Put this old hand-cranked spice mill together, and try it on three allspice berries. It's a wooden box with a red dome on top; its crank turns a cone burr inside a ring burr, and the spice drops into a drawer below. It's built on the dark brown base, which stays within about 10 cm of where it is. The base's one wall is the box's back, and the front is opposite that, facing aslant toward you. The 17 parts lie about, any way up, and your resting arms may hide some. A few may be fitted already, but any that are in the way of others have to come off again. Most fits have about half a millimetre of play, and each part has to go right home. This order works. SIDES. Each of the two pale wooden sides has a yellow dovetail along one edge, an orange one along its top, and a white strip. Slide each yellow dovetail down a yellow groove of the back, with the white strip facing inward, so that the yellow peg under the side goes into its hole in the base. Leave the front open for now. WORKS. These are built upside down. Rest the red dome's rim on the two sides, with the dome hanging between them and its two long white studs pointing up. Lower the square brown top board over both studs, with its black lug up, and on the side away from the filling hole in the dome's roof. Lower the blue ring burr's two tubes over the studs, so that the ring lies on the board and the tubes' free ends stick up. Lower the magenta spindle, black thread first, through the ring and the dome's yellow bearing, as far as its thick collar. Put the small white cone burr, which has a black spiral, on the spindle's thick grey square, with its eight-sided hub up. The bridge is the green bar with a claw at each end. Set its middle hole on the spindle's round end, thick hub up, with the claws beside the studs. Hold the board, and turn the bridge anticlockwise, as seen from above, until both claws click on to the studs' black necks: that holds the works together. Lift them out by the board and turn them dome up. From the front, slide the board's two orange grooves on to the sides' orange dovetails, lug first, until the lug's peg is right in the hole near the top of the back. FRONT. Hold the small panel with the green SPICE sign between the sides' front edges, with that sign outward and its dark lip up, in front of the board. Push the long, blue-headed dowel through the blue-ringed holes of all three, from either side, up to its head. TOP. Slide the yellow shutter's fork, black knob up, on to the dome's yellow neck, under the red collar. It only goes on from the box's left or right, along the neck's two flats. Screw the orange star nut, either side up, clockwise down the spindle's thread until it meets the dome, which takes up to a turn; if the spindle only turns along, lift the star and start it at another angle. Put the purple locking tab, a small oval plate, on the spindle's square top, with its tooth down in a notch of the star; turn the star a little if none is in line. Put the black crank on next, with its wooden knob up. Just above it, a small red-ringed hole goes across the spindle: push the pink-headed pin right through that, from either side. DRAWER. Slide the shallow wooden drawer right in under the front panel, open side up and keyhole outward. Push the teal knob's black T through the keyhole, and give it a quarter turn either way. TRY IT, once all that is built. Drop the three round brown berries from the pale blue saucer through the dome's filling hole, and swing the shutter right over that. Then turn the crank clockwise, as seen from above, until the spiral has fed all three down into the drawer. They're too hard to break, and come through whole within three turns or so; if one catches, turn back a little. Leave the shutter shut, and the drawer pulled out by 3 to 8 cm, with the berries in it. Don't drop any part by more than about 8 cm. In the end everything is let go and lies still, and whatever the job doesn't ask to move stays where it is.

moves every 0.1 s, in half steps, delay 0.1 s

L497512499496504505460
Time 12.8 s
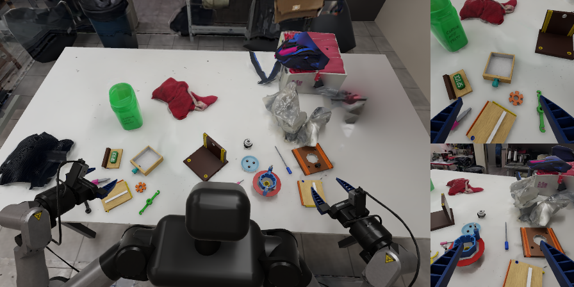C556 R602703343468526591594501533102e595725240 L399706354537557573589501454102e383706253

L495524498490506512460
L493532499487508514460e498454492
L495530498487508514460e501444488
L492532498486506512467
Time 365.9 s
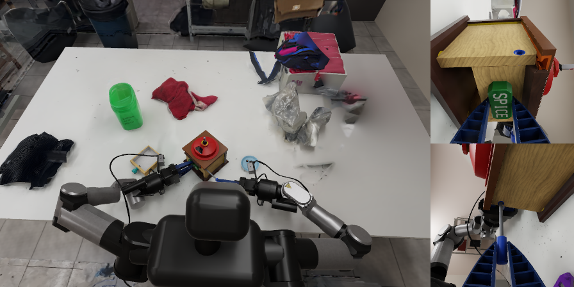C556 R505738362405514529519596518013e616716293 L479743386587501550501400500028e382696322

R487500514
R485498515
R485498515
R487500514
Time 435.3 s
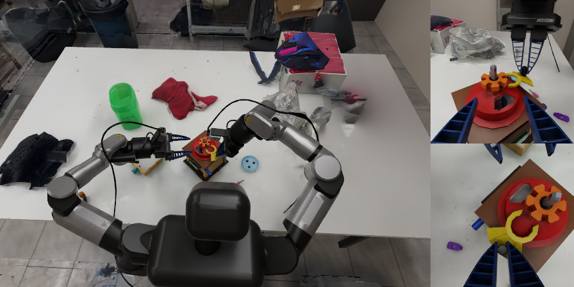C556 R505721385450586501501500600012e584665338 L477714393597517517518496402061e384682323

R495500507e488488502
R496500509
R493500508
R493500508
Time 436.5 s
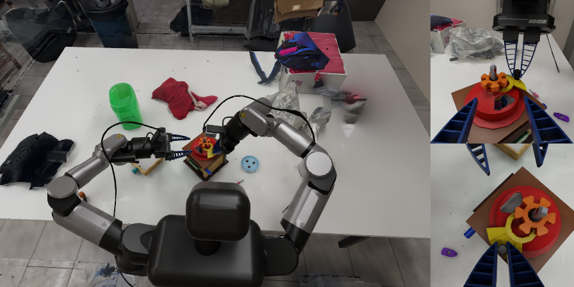C556 R501721388449586500501500600012e579665341 L477714393597517517518496402061e384682323

R495500507
R495500507
R495500507
R495500507
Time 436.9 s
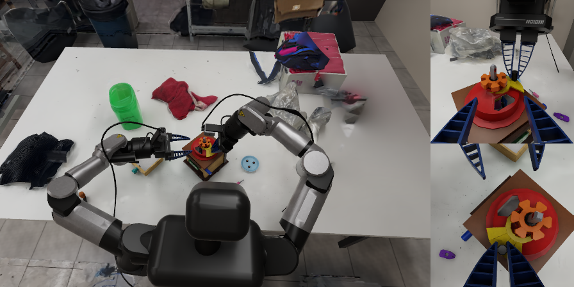C556 R500721390449586500501500600012e578665341 L477714393597517517518496402061e384682323

R495500507
R495500507
R495500507
R495500507
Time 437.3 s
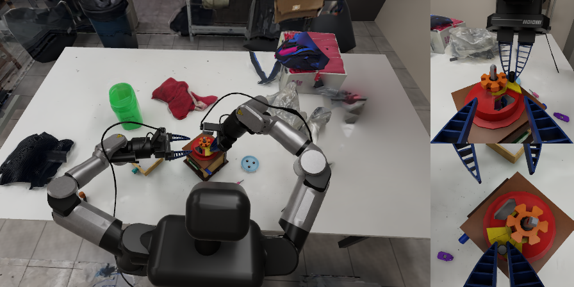C556 R498721391449586500501500600012e576665342 L477714393597517517518496402061e384682323

R496500505
hold
hold
hold
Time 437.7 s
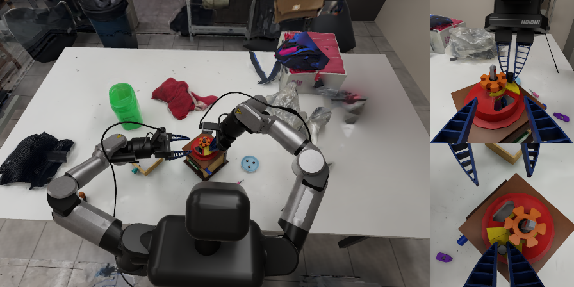C556 R498721392449586500501500600012e574665343 L477714393597517517518496402061e384682323

R499500498502508499490
R498500496502518499490
R498500496502514499490
R498500496502514499490
R495500496500522500490
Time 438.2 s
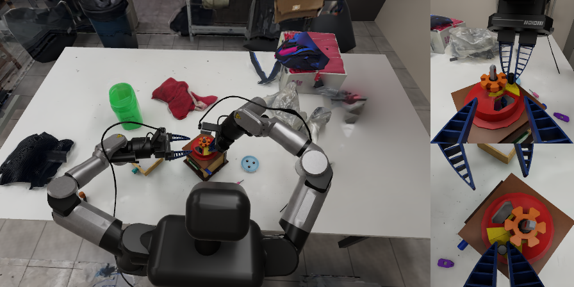C556 R497721391450587506511500599012e577663341 L477714393597517517518496402061e384682323

R494500494500522500490
R495500496502522499490
R494500497502522499490e511500494
R494500497502522499490e508506498
